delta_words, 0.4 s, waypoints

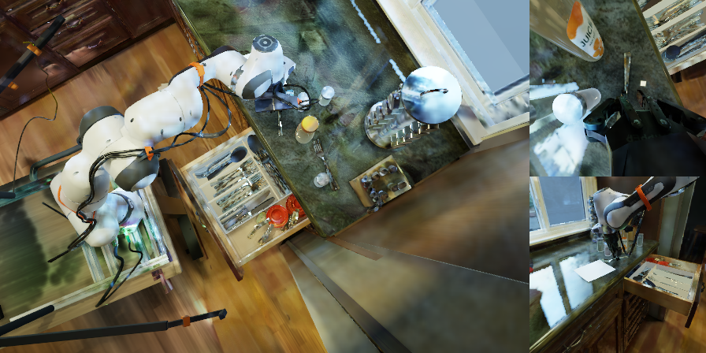R 37 1225 372, 11 96 -24, -99 9 -9, 32. Camera 1247, 0 99 10, 100 0 0

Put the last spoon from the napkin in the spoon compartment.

R right 9 down 6 away 5 tipaway 1 tipright 1 close 32
